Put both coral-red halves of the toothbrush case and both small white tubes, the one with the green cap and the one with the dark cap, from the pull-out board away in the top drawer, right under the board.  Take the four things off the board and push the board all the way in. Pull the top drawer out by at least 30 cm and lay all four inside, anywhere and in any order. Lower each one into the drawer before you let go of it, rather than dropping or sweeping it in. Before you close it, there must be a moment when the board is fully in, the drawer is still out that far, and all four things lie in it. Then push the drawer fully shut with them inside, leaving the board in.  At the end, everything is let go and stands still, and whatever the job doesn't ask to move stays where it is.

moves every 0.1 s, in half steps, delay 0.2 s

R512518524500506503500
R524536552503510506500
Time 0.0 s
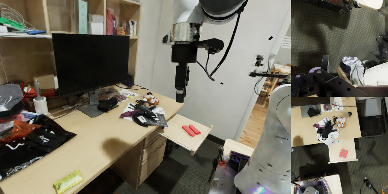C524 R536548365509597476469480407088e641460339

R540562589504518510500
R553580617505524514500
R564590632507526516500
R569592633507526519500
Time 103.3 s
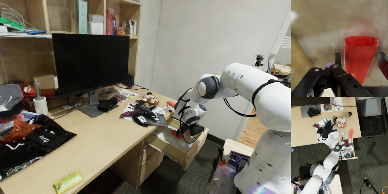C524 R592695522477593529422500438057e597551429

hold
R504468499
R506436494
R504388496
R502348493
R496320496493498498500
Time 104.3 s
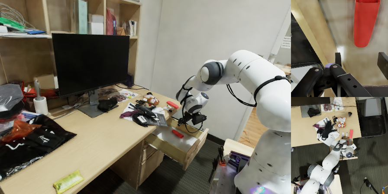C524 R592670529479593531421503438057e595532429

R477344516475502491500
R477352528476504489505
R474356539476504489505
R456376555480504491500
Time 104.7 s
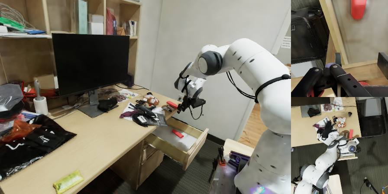C524 R588646536483596524422502437057e588519425

R442396569482504492500
R440438562486502494500
R445478555490502495500
R467510534493500496500
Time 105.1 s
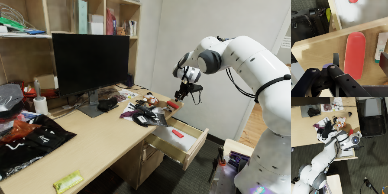C524 R579624546487598516422500438062e586517424

R485522519493500496500
R500516508493500496500
R506504503494502497500
R504494499494502497500
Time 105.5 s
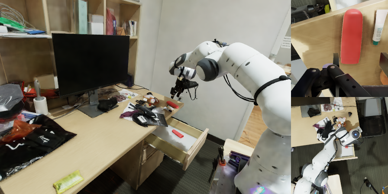C524 R574625550488598516422500438062e587524426

R504490496493500498500
R500492494
R502496496
R502502496
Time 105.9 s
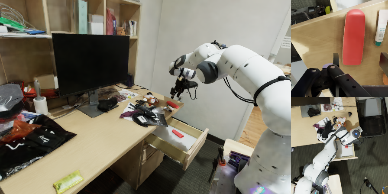C524 R575625551489598514421499438062e588526426

R503506497
R501506499
hold
hold
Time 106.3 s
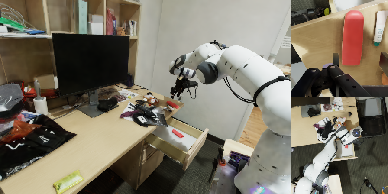C524 R575625550489599513421499438062e588526427

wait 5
R503524497
R506552494
R506576497
R500592503
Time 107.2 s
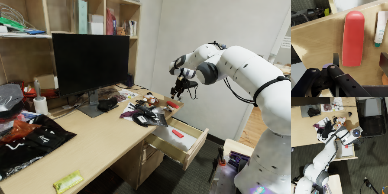C524 R575626550489599512421499438062e588528427

R494582511
R488568519508502503500
R487546524508502503500
R487530524508502506500
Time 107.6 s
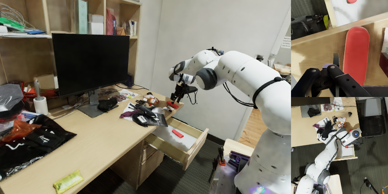C524 R577638548491599509422499438062e589534428

R487514521508502506500
R488508519507502504500
R490504518507502504500
R490502515507500504500
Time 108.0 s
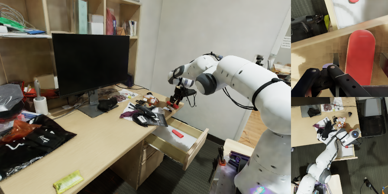C524 R576642549491599510421499438062e590539428

R493504513506500506500
R494504511504500504500
R494504511504500504460
R494504508504500504460
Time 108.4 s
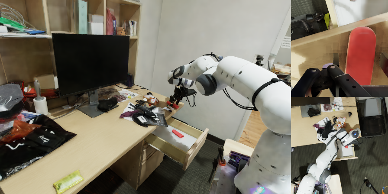C524 R576642550490599511421499438062e591540428

R496504504503500503460
R496502501501500501460
R497500500501500501460
R497500497500500500461
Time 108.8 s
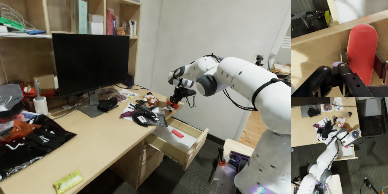C524 R576643551489599513421500439039e592541428

R497500497500500500461
R499500496500498500461
hold
hold
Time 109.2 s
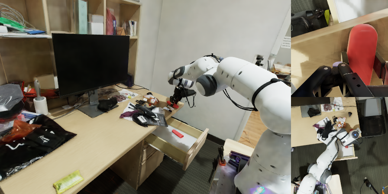C524 R575643551489598513421499439039e591541428

hold
R502500496
R503480494
R504460493
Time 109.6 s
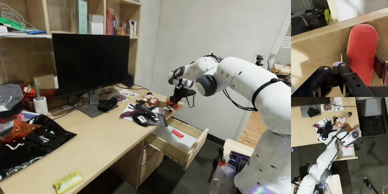C524 R575643551488598514421499438039e591541428

R506446492
R507434490
R507444490
R509460489
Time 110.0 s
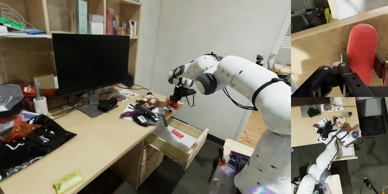C524 R575639551488598514422500438039e590538428

R507476487
R509488489
R509490489
R506490492
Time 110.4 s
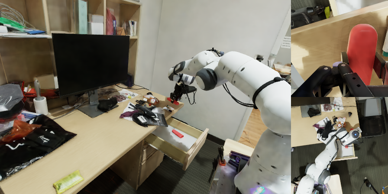C524 R575636551488598514421500438039e589534428

R503488494
R500490497
R499494496
R499500496
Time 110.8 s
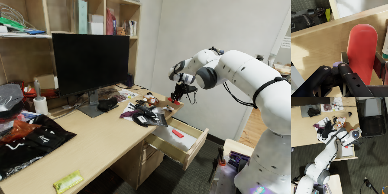C524 R576634550489598514421500438039e589532427

R500504497
hold
hold
hold
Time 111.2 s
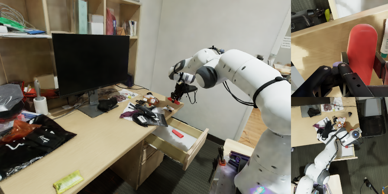C524 R576634550489598513421499438039e588531427

hold
hold
R498500504
R498500504
R498502504
hold
R498500504
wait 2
R501504501
R503504503
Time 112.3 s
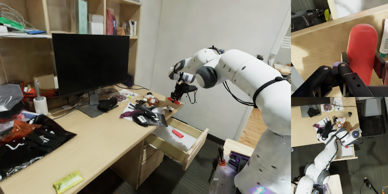C524 R575634550489599513421499438039e588531427

R503504503
hold
hold
hold
hold
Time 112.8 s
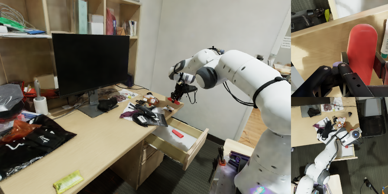C524 R576634550489598513421499438039e589532427

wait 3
R520480481
R538460464
R564438428
R579418395
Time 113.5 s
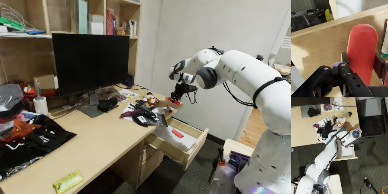C524 R577634550489599513421500438039e589529427

R568438353
R550466317
R524520298
R510564289
